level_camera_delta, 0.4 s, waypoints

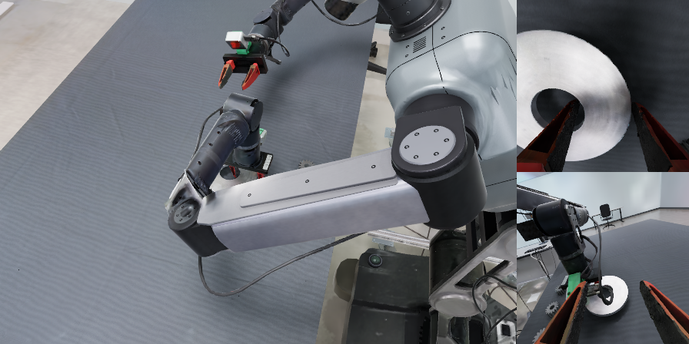R -55 644 813, -36 11 -93, -89 25 38, 56. L -26 801 653, 2 100 10, 96 1 -29, 55. Camera 829, 0 77 64, 100 0 0

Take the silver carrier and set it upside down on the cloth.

R500500500502500500501 L497503500501497500502
